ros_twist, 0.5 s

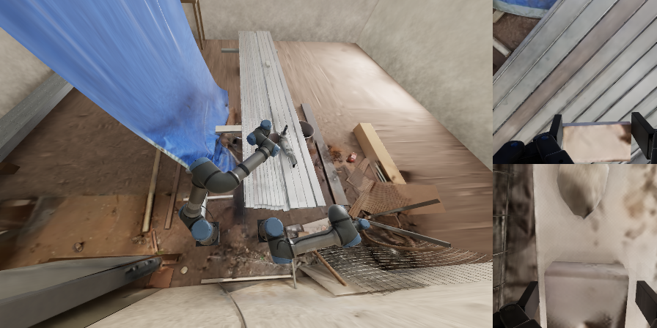R -25 -1025 57, -12 -3 -99, 98 17 -12, 87. L 576 -204 593, 0 0 -100, 71 -71 0, 65. Camera -118 -8 1564, 51 -6 -86, -5 -100 4

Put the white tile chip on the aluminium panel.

right_twist: {linear: {x: 0.019, y: 0.009, z: 0.158}, angular: {x: 0.01, y: -0.01, z: -0.02}}
right_gripper: {position: 0.088}
left_twist: {linear: {x: 0.000, y: 0.000, z: 0.002}, angular: {x: 0.00, y: 0.00, z: 0.00}}
left_gripper: {position: 0.025}
